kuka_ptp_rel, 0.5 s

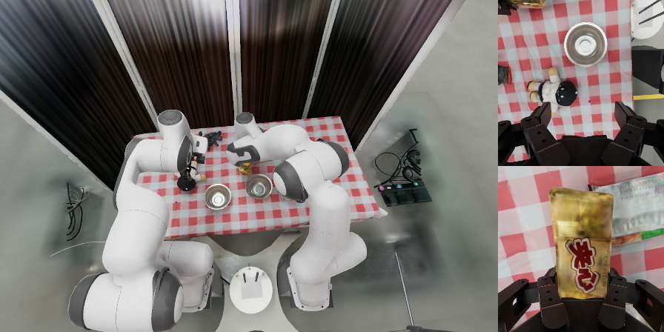R joints 21 26 7 -119 -6 144 -7, 522 18 77, 0 -1 -100, -12 -99 1, 49. L joints -1 -38 -2 -152 0 114 44, 345 234 315, 2 2 -100, -100 3 -1, 76. Camera -151 5 1264, 47 0 -88, -1 -100 0

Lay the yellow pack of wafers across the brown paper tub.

R: PTP_REL {A1 -7.13, A2 -11.84, A3 -3.69, A4 -10.46, A5 3.47, A6 -1.09, A7 -0.02}
R: GRIP(9.1)
L: PTP_REL {A1 -4.57, A2 23.78, A3 -7.66, A4 12.42, A5 -2.53, A6 1.93, A7 -7.41}
L: GRIP(47.0)
